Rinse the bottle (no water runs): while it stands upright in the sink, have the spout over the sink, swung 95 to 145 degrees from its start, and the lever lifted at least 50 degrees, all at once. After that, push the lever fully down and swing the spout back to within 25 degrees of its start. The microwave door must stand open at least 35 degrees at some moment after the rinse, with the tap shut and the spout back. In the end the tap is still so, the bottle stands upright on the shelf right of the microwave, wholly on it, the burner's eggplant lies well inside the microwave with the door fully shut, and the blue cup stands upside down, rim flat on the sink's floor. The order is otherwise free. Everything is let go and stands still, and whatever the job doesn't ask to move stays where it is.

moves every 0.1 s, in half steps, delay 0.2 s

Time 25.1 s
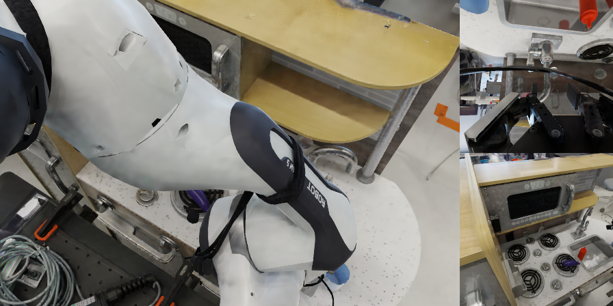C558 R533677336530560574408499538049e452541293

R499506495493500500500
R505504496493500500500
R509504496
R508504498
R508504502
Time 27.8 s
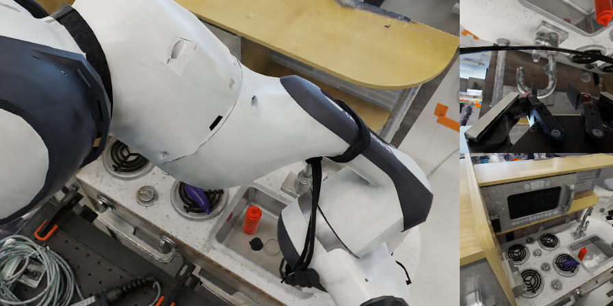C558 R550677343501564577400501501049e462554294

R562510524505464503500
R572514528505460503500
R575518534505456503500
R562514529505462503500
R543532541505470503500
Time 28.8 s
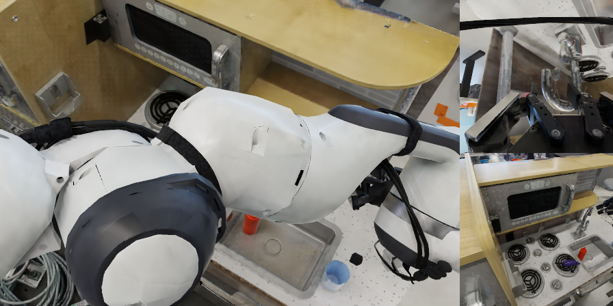C558 R564687359474564572406500466049e477587290

R505508519508496502500
R508502514508498502500
R510498510508500502500
R510498510509500501500
R510498510509500501500
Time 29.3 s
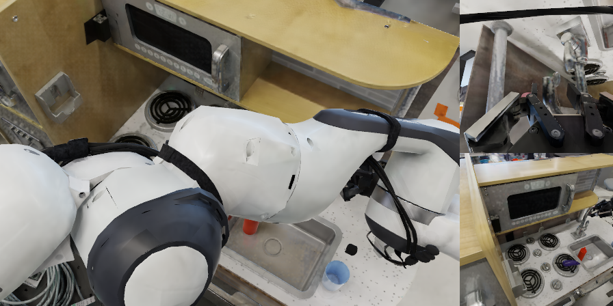C558 R562691363471564571407499463049e477594290

R512498511507502500500
R513496510507502500500
R515492506507502500500
R517490503507502500500
R518488501507502500500
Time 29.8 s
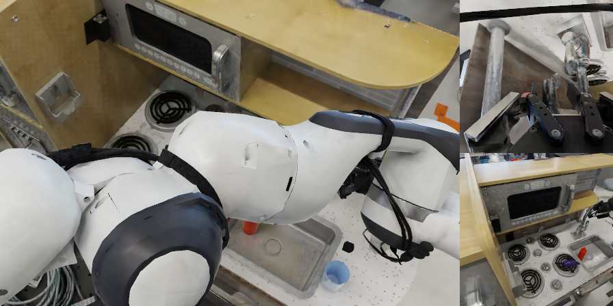C558 R561693365470564571407498462049e477596290

R517488498507502500500
R518488497507502500500
R516490496507502500500
R511492497506502501500
R503494502
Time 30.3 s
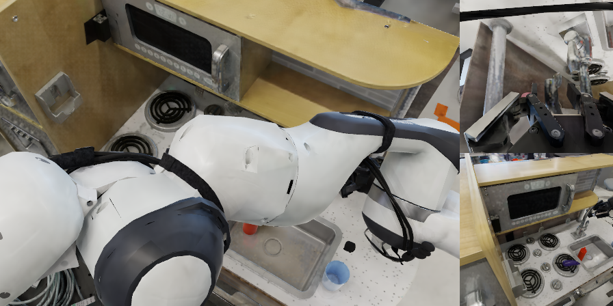C558 R563692365471563572407500463049e478598289

R497498505
R494498506
R494498506
R495498501
R496498500
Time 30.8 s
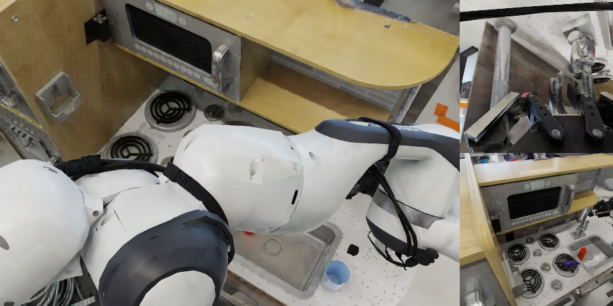C558 R564692365471562573407500463049e479598288

R496498500
hold
hold
hold
hold
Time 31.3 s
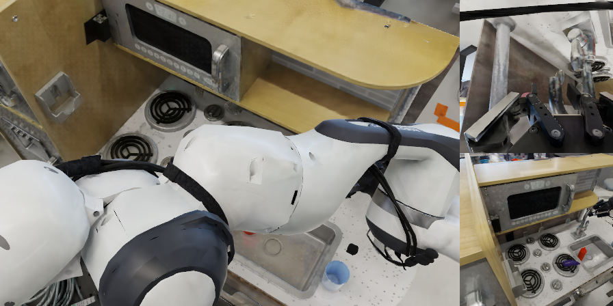C558 R563692366471561574407500463049e479599288

hold
R499500497498500499460
R498502499498500499460
R497502501498500499460
R497502501500500500463
R498502499500502500472
R502502497500502500480
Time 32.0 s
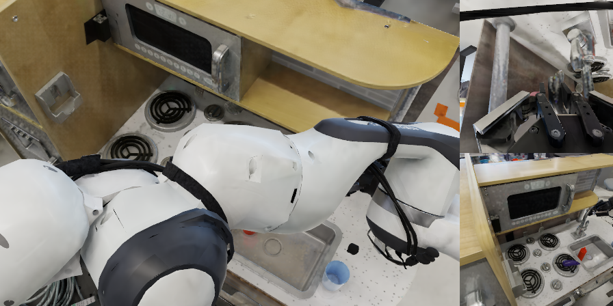C558 R563692366470562573407500463021e478598288

R492502470498506499480
R481502441497512498480
R480502438497512498490
R463502421490524497490
R445502411486534496490
